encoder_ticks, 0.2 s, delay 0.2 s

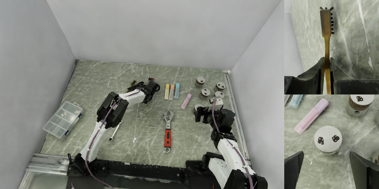R joints -14 52 14 11 -19 -10, 287 -325 84, 90 11 -43, 12 -99 -1, 81. L joints -39 142 102 -20 -57 21, 487 101 19, 75 47 -47, -25 -45 -85, 10. Camera -109 26 901, 53 0 -85, -1 -100 0
1890,2644,2209,2168,1832,1936,81,1600,3665,3214,1819,1400,2290,10

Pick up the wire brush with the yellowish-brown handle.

1890,2644,2209,2168,1832,1936,80,1599,3661,3207,1827,1400,2296,25
